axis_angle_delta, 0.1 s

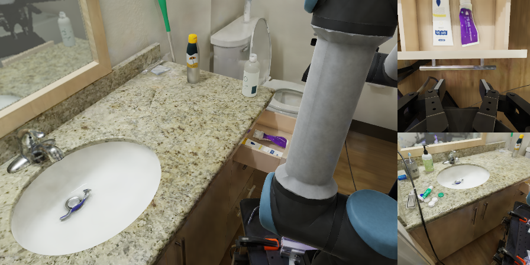R 501 -93 33, 5 7 -100, 84 -55 0, 52. Camera -321 338 631, 78 -4 -62, -5 -100 0

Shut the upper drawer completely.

position: -1.9 -1.0 -8.2; rotation: -0.76 0.66 0.00 2.1; gripper: 5.2
